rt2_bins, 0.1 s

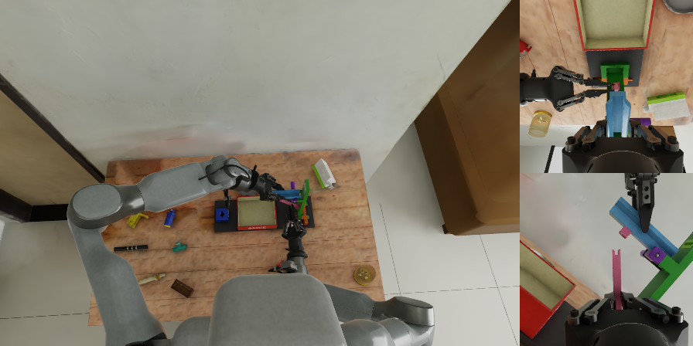R 481 -156 98, 100 2 1, 1 -76 65, 11. L 492 -121 198, 2 -67 -74, 100 2 0, 30. Camera 48 -18 1272, 44 -2 -90, -4 -100 0

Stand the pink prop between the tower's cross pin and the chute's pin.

0 128 128 128 128 128 128 255 128 128 128 128 128 128 255
